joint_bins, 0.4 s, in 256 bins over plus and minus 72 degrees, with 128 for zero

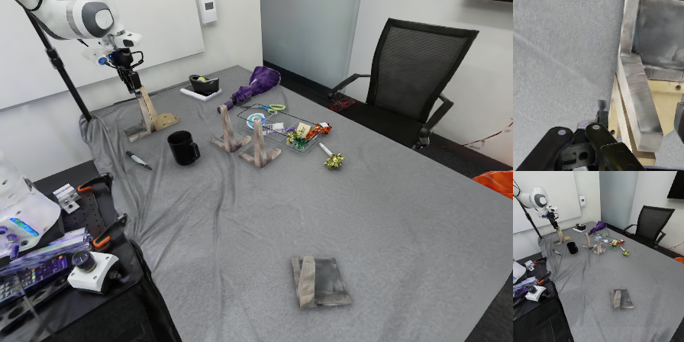R joints 9 12 29 -131 -9 142 35, 416 332 184, 0 2 -100, -14 99 2, 56. Camera 263 -713 611, 40 62 -68, 81 -59 -6

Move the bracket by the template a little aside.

128 128 128 128 127 128 129 162
